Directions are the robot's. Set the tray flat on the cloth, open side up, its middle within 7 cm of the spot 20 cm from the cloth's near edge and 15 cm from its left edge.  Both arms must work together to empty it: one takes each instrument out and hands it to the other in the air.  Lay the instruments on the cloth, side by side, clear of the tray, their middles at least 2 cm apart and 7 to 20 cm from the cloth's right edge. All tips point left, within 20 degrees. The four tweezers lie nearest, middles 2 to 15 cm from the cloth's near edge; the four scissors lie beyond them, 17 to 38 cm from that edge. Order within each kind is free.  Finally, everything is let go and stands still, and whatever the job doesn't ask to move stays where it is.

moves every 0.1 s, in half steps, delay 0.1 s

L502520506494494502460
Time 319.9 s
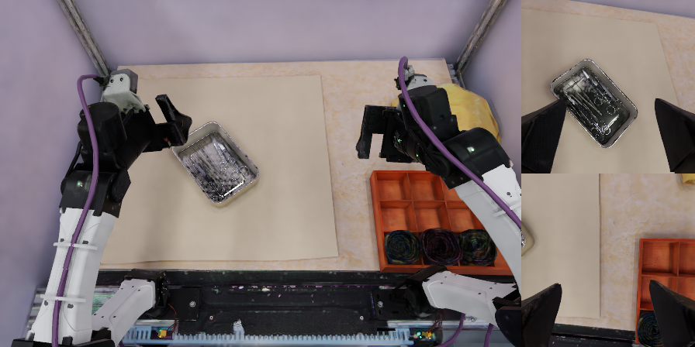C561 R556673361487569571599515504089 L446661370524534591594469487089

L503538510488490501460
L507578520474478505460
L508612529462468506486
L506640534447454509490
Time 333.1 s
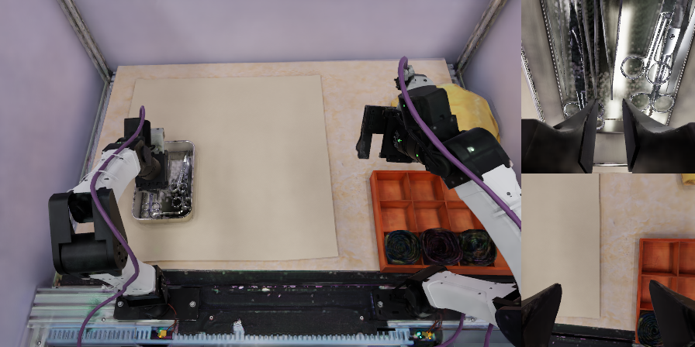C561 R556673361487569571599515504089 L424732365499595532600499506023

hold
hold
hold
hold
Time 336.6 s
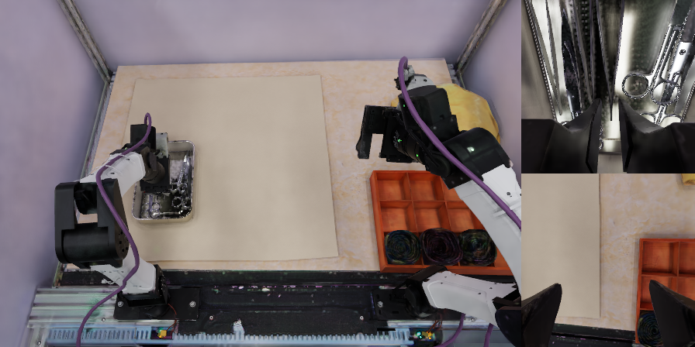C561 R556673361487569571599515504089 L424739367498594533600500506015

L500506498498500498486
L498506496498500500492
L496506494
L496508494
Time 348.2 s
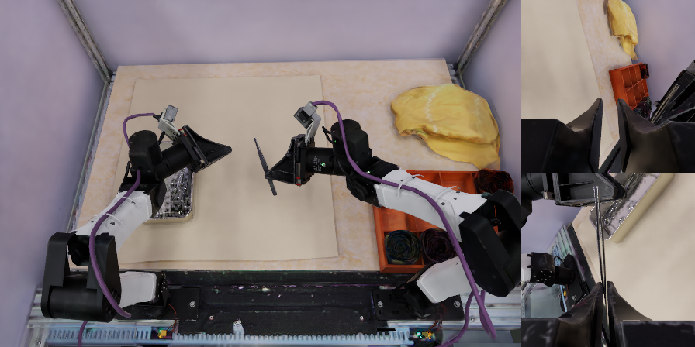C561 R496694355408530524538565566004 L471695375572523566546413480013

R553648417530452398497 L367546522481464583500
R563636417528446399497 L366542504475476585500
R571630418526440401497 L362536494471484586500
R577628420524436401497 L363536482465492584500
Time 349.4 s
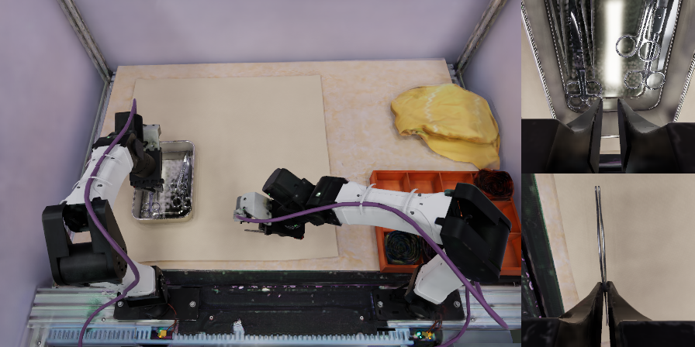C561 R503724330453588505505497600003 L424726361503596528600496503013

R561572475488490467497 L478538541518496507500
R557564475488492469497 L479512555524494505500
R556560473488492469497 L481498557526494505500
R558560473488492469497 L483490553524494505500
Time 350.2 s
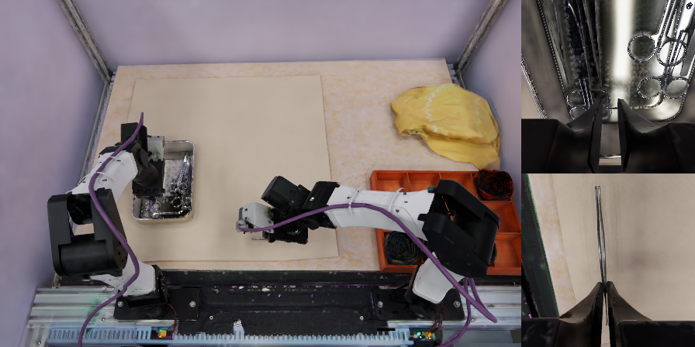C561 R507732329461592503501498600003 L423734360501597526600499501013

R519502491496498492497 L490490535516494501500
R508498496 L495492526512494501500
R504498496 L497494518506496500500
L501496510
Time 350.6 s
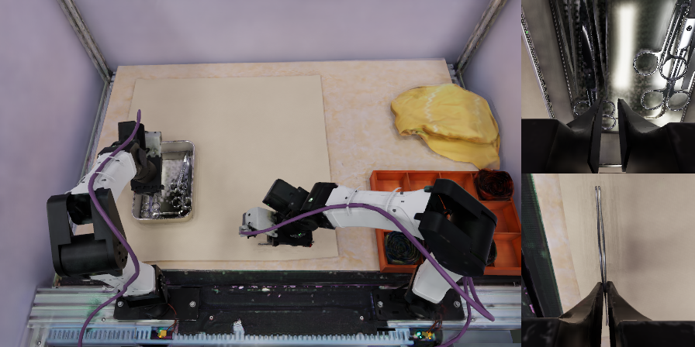C561 R511734327467594499499500600003 L421733364499595531600500503013

R496496502 L502496504
R496496502 L502496504
R496496504 L502494504
R496496502 L502494502
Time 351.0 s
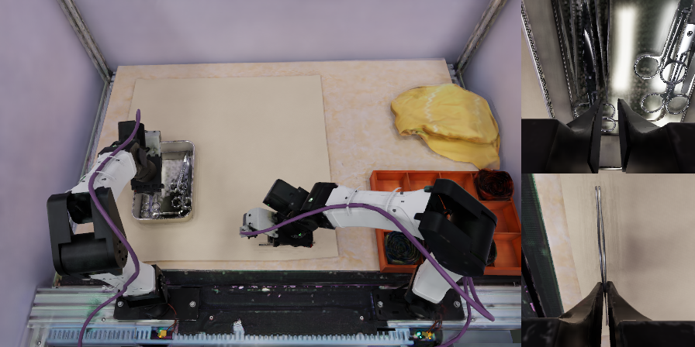C561 R511734327468595499499501600003 L421733365499595532600500504013

R496496502
R496496502
R496496502 L502500496
R496496502 L502500496
R496496502 L500500496
R496496504
R496496502
R496496502
R496496502
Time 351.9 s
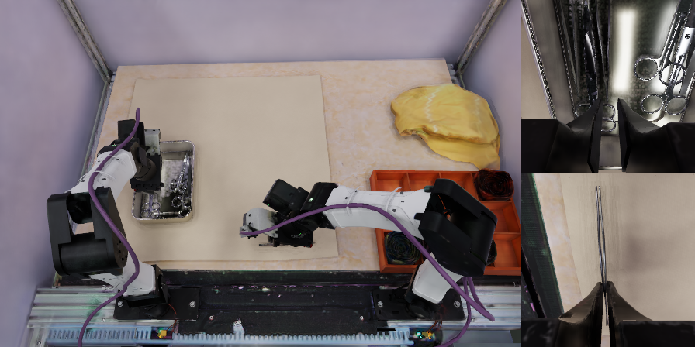C561 R511734327468595499499501600003 L421732365499594533600500504013

R496496504
R496496502
R496496502
R496496502
R496504504 L500510500
R496510504 L498520500
R496510504 L498522500
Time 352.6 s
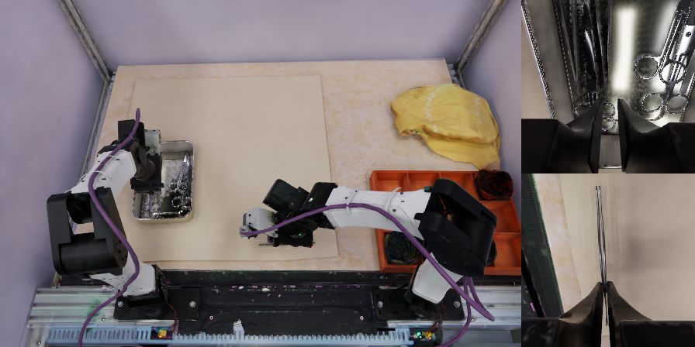C561 R511734327468595499499501600003 L421732365499595532600500504013

R498516502 L498528500
R502524500 L500534498
R504528498 L500534494
R508534496 L500536492
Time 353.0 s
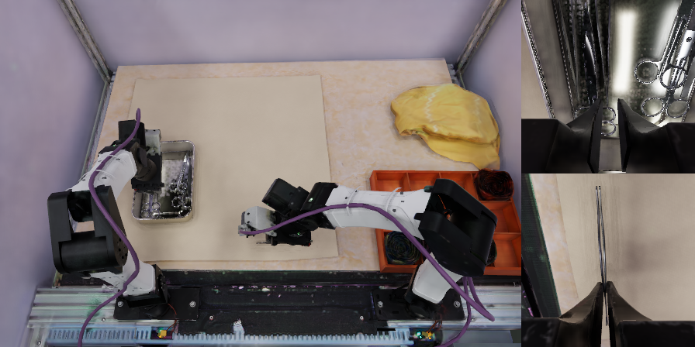C561 R509734328465594500499499600003 L421734366499594533600500504013

R512540495496500494497 L500536494
R516544493494500494497 L500534494
R519542491494500492497 L500530494
R519536491494500492497 L500524494
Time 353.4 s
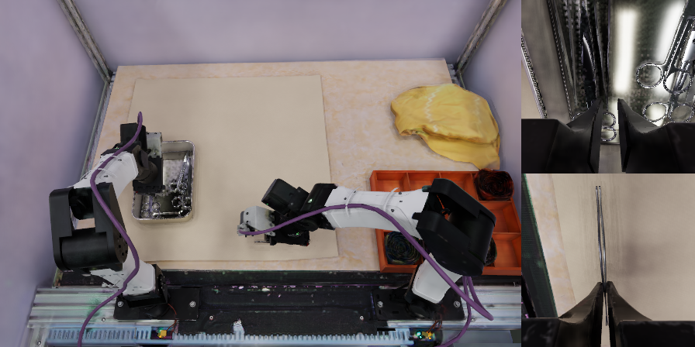C561 R508735328464593501499498600003 L421736365499595533600500504013

R516532493494500492497 L500520496
R516530493494500492497 L500520494
R516530493494500492497 L500518492
R516528493494500494497 L500510496
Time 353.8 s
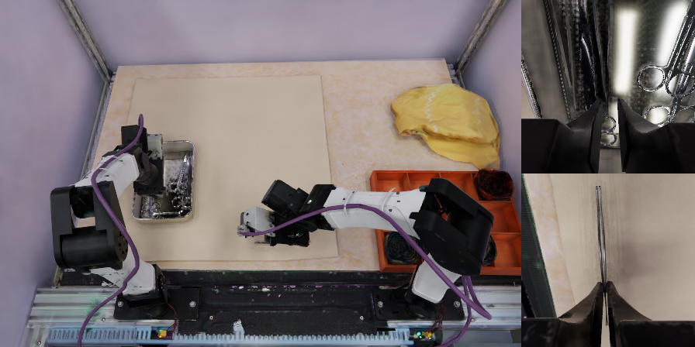C561 R508737328464593501499499600003 L421738365499595533600500504013

R512518495496500496497
R506506498
hold
R498498500
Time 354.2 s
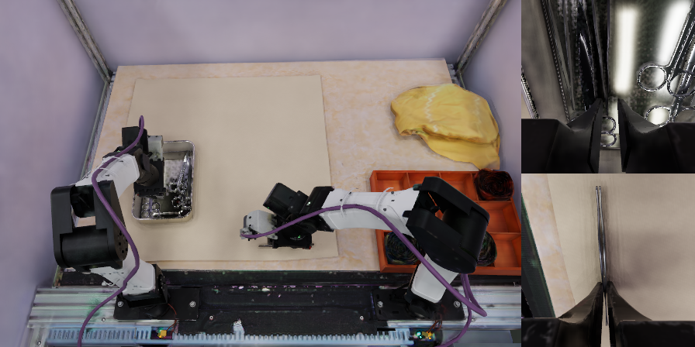C561 R511740328467595499499500600003 L421739365499595532600500504013

R498498498
hold
hold
R500498498500500500522 L500502500502500500488
R500498498500500500522 L500502500502500500488
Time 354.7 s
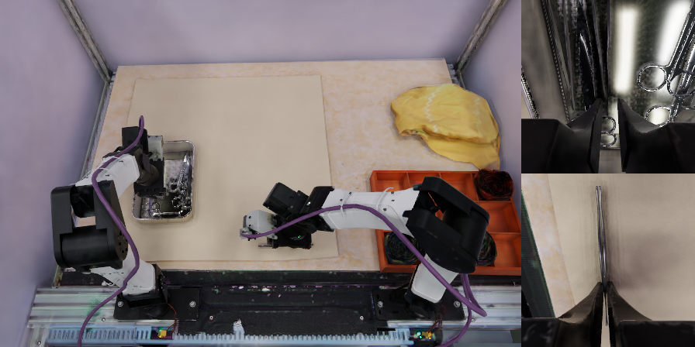C561 R510740328467594499499501600004 L421739365499595532600500504010

R500498500500500500519 L498502500500500500493
L496502498
L498502498
L498502498
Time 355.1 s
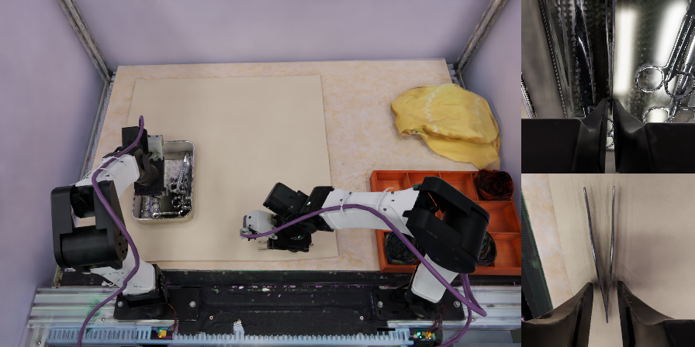C561 R510740328467594499499501600024 L421739365499594533600499504003

L496502498
L496502498
L496502498
L496502498
L496502498
L496502498
L496502498
L496502498
L496502498
R494480502504500506511 L496480498510500503499
R490462505507500512511 L496456496520500503499
R485432513505510518509 L498408498528500504499
R483408519501518524500 L500362504536500504499
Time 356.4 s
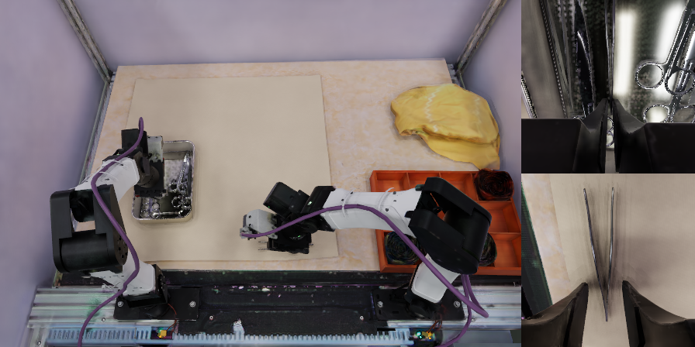C561 R510738328465594500499499600035 L421737364499593536600499504003

R482414531492536534500 L530350528545494485499
R475426545484550543500 L562362542550490465499
R471438552477558551500 L597394550549492443499
R463444552475558555500 L619418553550494429499
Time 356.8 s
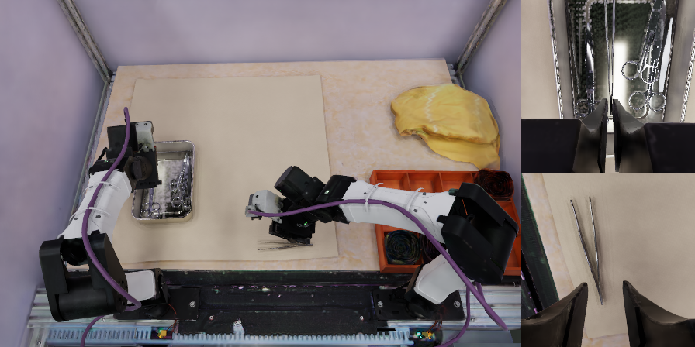C561 R509727333452588504515503599035 L424719367501583556600494507003

R465448550473556559500 L637424554551502419499
R465446548473554561500 L643422548551506413499
R467436556472552567500 L646404546549514409499
R467426560472552571500 L648388542549520407498
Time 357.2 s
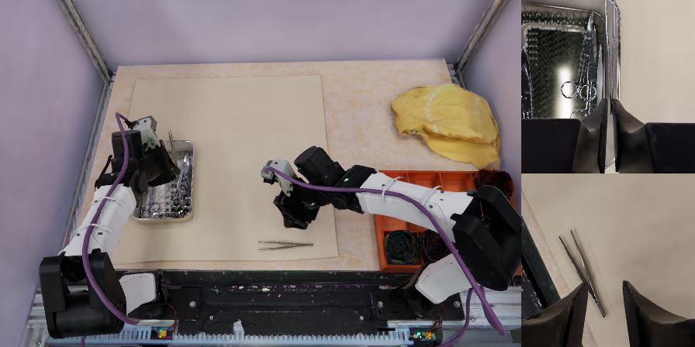C561 R507721341435576510539521589035 L440715372525567570592461505003

R468416566474548575500 L651376531545530406498
R472410567474544577500 L651368517543538406498
R478400569474538579500 L648366498537548410498
R484392569473534581500 L645370484531556414498
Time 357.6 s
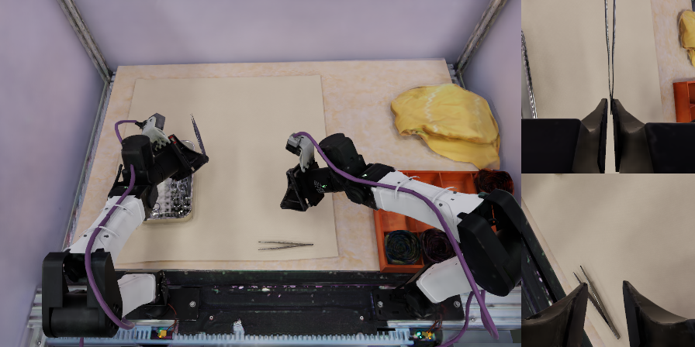C561 R506714350420556520551547572035 L459705376554538575568428488003

R494380570475528583500 L642370466525564419498
R502374568477524585500 L639370450522572425498
R514368567477516587500 L632376437520572435498
R524368565475510587500 L622386429517572445498
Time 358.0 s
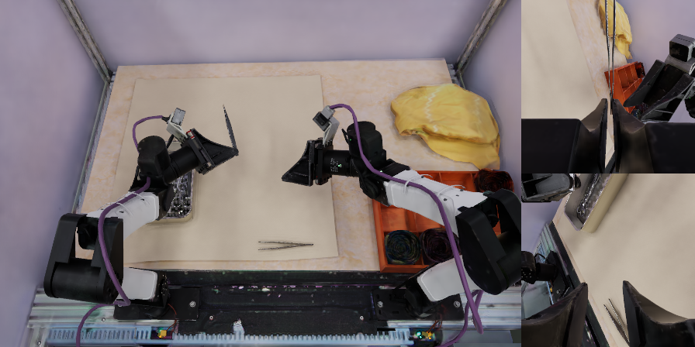C561 R508700362409529531542573555035 L480695373580510559532410471003

R533374556477500581500 L608400440516556461498
R536374544480494575500 L595408455518542471498
R507394522489488557500 L571420476517524481498
R479412509496488542500 L553438489515514487498
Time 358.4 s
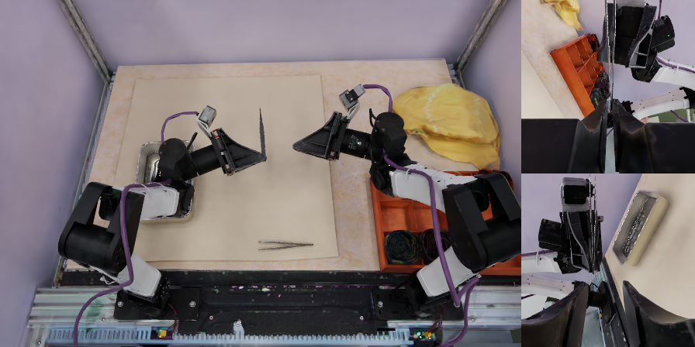C561 R514687373406501534516590541035 L496688365593493536507407464003

R466432500503490526500 L530456500511506491498
R466444502509494519500 L518466505508502492498
R468460504509498513500 L512468509506500494498
R467472510508502508500 L510466509506500494498
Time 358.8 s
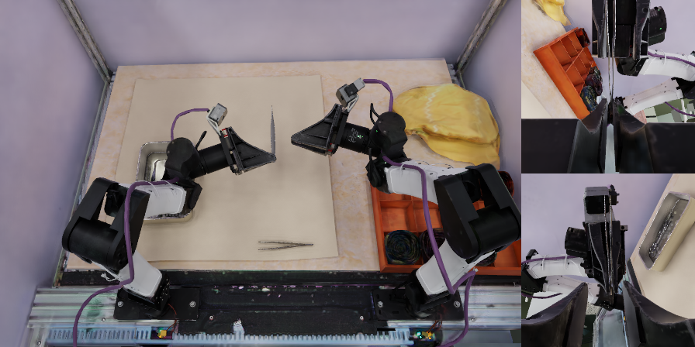C561 R511680372405491529503593538035 L500686363595490531503408462003

R465478514506504506500 L510466507506500494498
R463478516508506506500 L510466507506500494498
R463480520506506506500 L508470504506500494498
R461484520506508506500 L504480502
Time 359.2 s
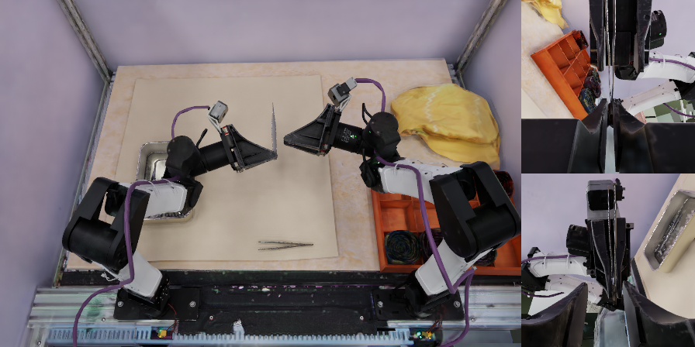C561 R506679371404489527501592539035 L501684364594489531502408460003

R467486522506508504500 L500488500
R471486520506508504500 L500494500
R481484521506508504500 L500496500
R487486521506510504500 L500496500
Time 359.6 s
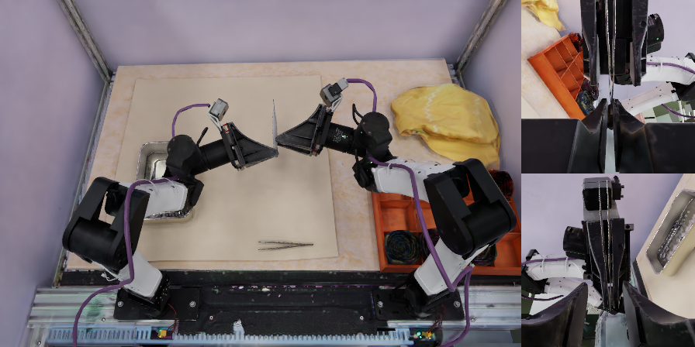C561 R502679371404489527500592538035 L501682364594487531501408460003

R491488522506508504500
R491488520506508504500
R491488518506506502500
R491486518506506504500
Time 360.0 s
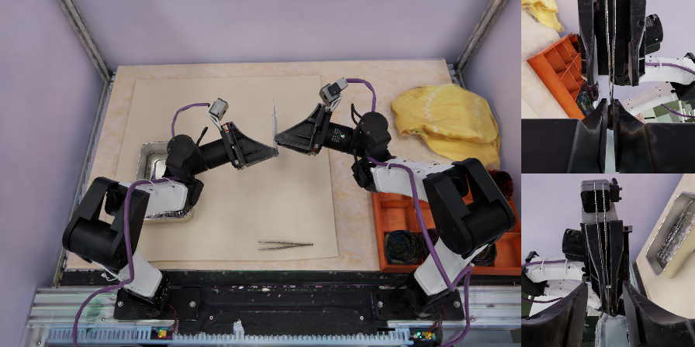C561 R502679371405489528500592538035 L501682364594487531501409459003

R493488516506506502500
R495492510504504502500
R500494504
R500494502
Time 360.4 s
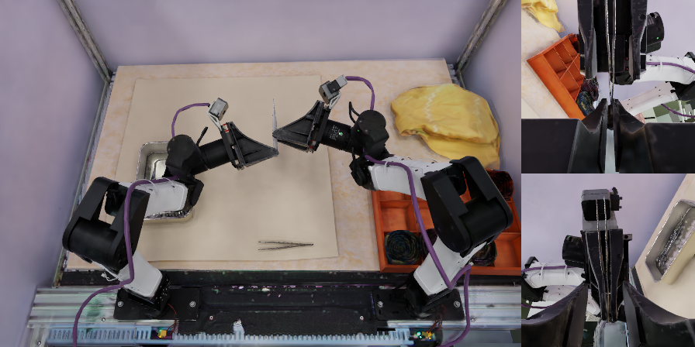C561 R501678373405488530501592539035 L501682364594487531501409459003

R500494500
R500496498
hold
hold
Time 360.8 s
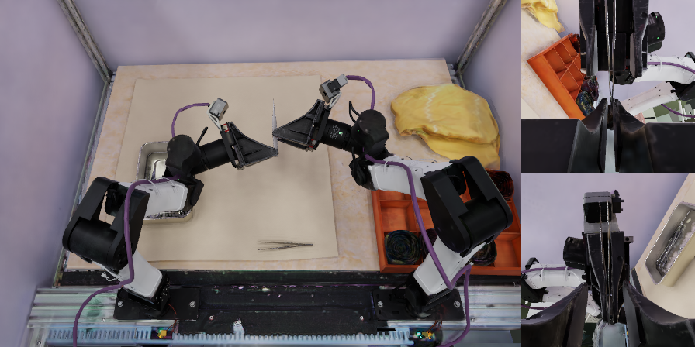C561 R501677374406487530500592540035 L501682364594487531501409459003

hold
R500502498500500500464
R500502498500500500464
R500502498500500500476
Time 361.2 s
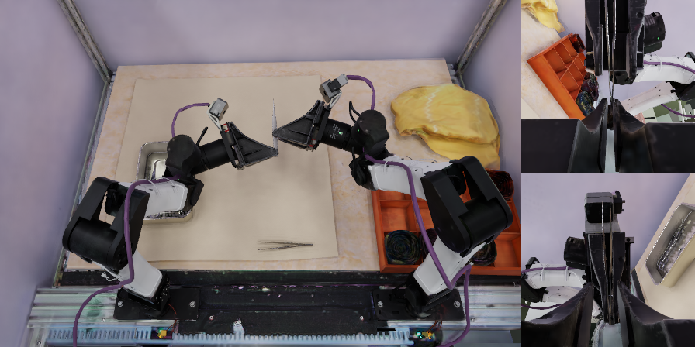C561 R501677374406487531500591541013 L501681364594486531500409459003

R500500496 L500506500
R500500496 L500506500
R500500496 L500506500
R500500496 L500506500
R500500496 L500504500
R500500496 L500504500
R500500496 L500504500
R500500496 L500504500
L500504500
L500504500
L500504500
L500504500
L500504500
L500504500
L500504500
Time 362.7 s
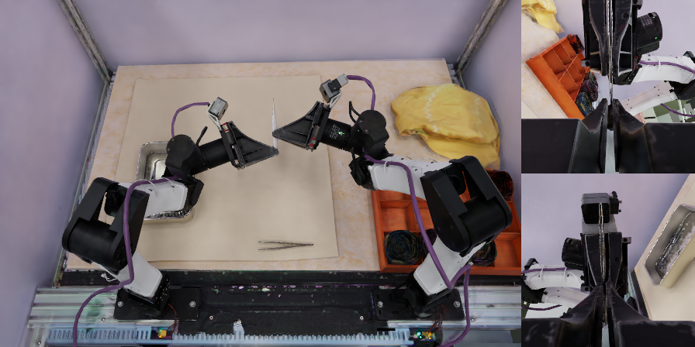C561 R501677374406487531500591541002 L501681364594486531500409458003

L500504500
L500504500
L500504500
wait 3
L500502500500500500516
L500502500500498500516
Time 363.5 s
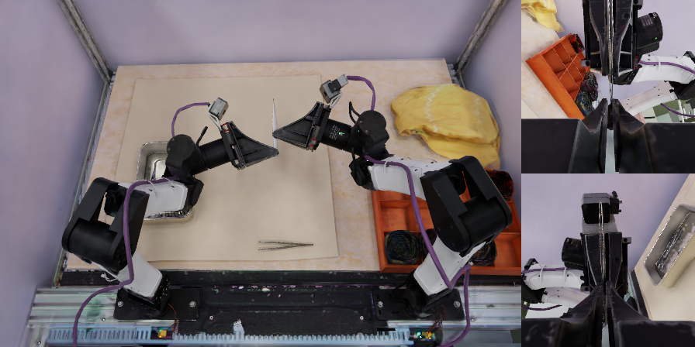C561 R501677374406487531500591541002 L501681364594487531500409459003

L500502500500500500514
hold
R502504504 L500496500
R502504504
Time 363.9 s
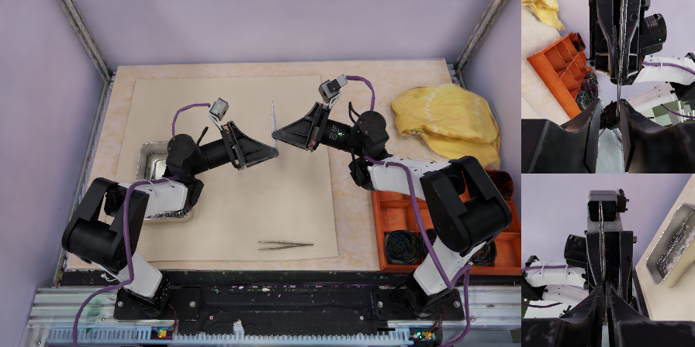C561 R500677373406486530499591542002 L502682364594488531501408460018

R502504504 L500496500
R518510503498502494498 L478496499
R534516500498504492498 L458496500
R525546485506504472498 L421506514502486506500
R513568477517508453498 L390514526499474512500
R490592461528502431498 L377524541497456524500
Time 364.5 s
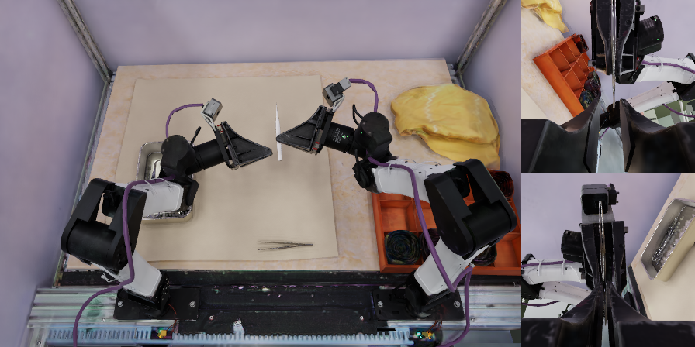C561 R503679372405489531503592540002 L498683365594488532502409460018

R481616453533498418498 L379536551496446536500
R479636443533488408498 L383560551487442551500
R491642445534482402498 L379584553479438561500
R507628450538474402498 L371600545468440570500
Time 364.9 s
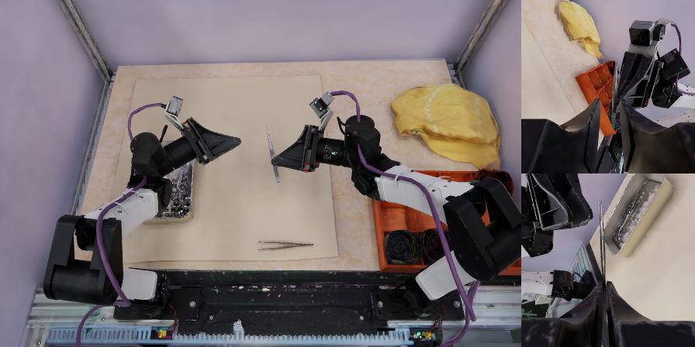C561 R499694363406519528532578554002 L478684373582499558527412461018

R517606449543466406498 L366598538466444576500
R525588443545456410498 L359594520461454582500
R531582442543450414498 L356592502457460584500
R539572442539442418498 L355590480451472585500
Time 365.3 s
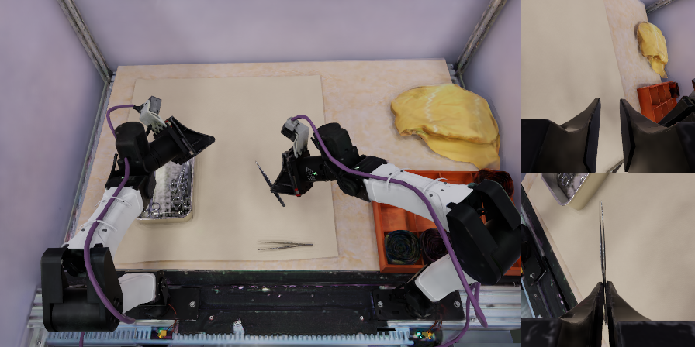C561 R499710353417553519549549572002 L459694380557531576563424483018

R543570446537438420498 L356586462445480585500
R549570447533432420498 L359582444439490583500
R553574445528428421498 L360586432433496580500
R555568449524430427498 L365590414428506576500
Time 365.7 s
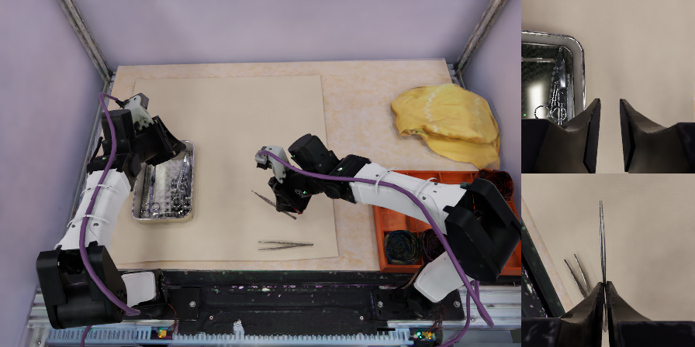C561 R502718344436576509536519591002 L439702379529563572589454504018

R553560457520434435498 L367586406424512572500
R546556471515446449498 L387592407430518560500
R537556480510454459498 L405598414437518549500
R527550491508470472498 L438598434456514532500
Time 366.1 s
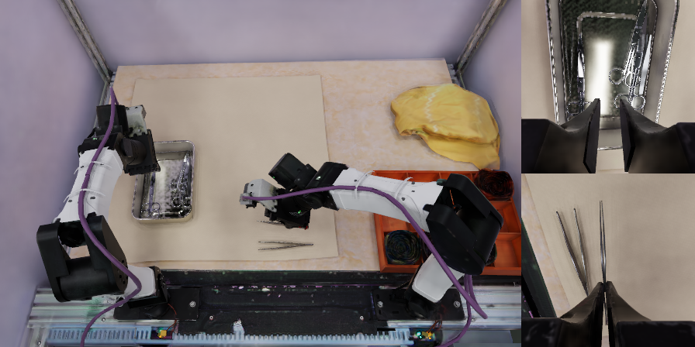C561 R508728336458591501510504599002 L422715371506588547599488510018

R518546497503482482498 L463594454471508516500
R512532499501490488498 L480578467484504507500
R510524499498492492498 L487556487494500504500
R510520497498494492498 L488530499
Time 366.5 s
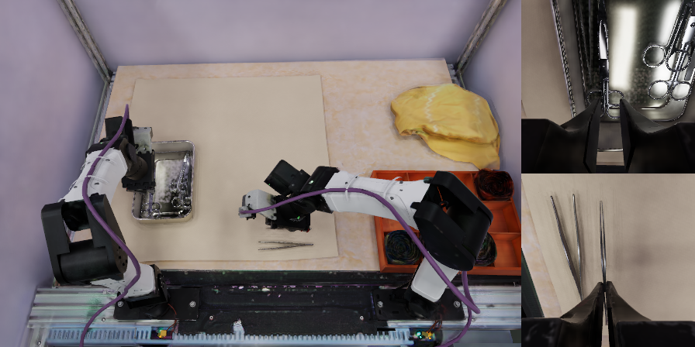C561 R509732336464593501502500600002 L418728363500595532600499504018

R510518495498496492498 L490514503
R510518495496496492498 L492510500
R512518495496496492498 L494510496
R510516493496496494498 L494510492
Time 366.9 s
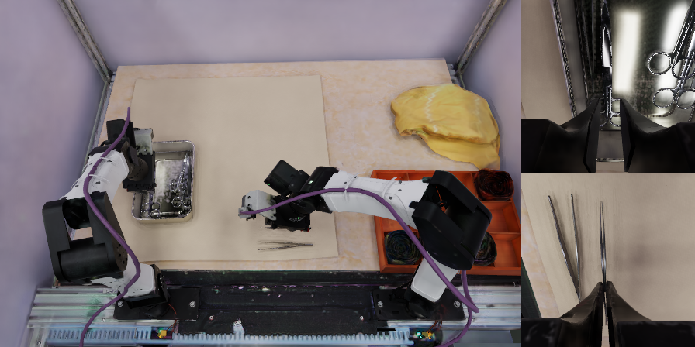C561 R509733336464593501501500600002 L417730365498594534600500504018

R510510495498498496498 L495510490
R508504494 L497510490
R504502496 L498508492
L500504494
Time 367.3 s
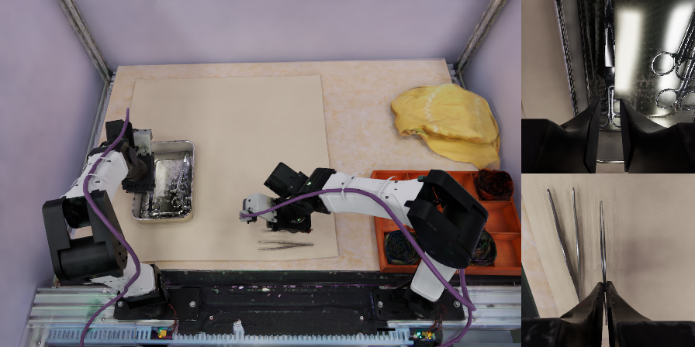C561 R510735336466594499500500600002 L416731364498594533600500505018

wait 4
R502504498 L500512498
R502508498 L500522498
R500512500 L500528498
R496508502 L500520504
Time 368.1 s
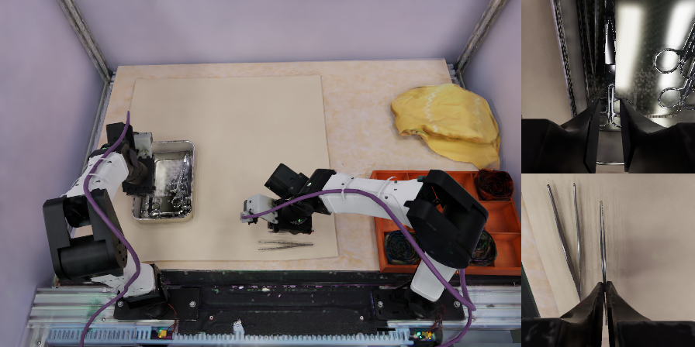C561 R511735335467595499500501600002 L416733362498595531600500505018

R492510506 L497512510
R492514506 L497508514
R492516506 L497508512
R492520506 L497510510
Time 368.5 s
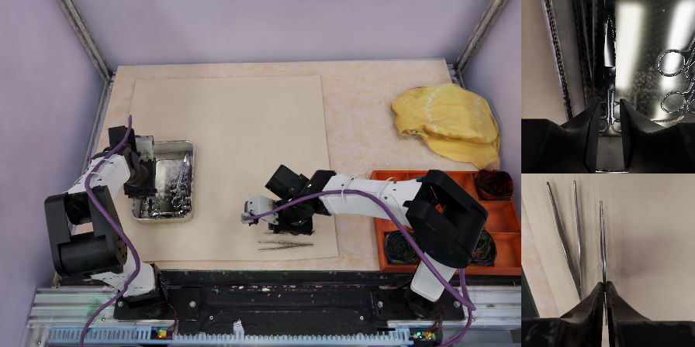C561 R511737335468595499500501600002 L416736362498595531600500505018

R492522506 L498510508
R490520505 L497510510
R492514508 L498506508
R490506507 L498502508
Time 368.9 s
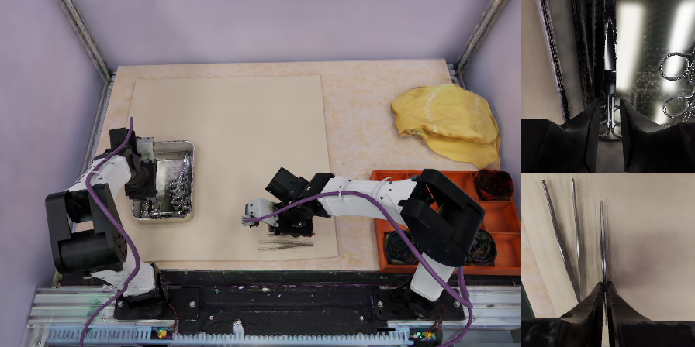C561 R512739335468595498500501600002 L416738362498595531600500505018

R490502507 L500500508
R490502507 L500498508
R492502508 L500500508
R492504506 L500500506
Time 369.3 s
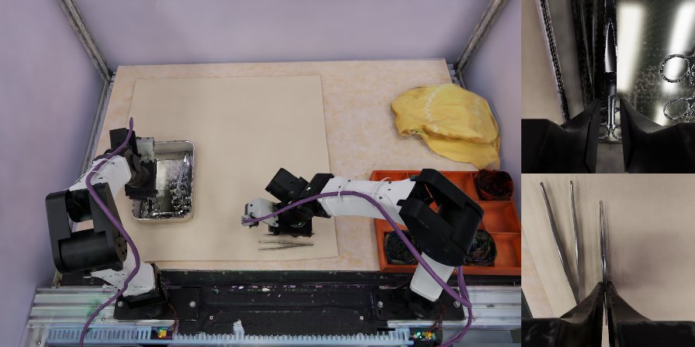C561 R511740335467595499500501600002 L416738363498595532600500505018

R494502504 L500500504
R496500502
hold
hold
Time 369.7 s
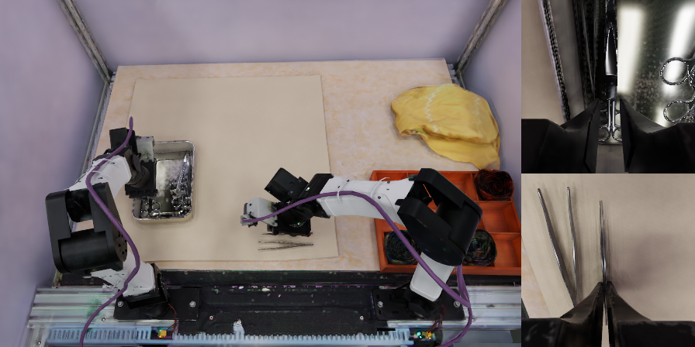C561 R510740335466594500500500600002 L416738363498594533600500505018

hold
R500500500498500498523 L500500500500502500483
R500500500498500498523 L500500500500502500483
R500500500498500498520 L500500500500502500490
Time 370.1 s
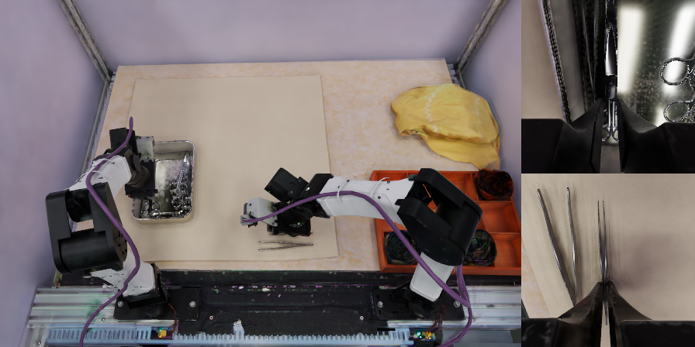C561 R510740335466594499500501600013 L416738363498594533600500505011

L500500500500500500491
L500500500500502500491
L500500500500502500491
hold
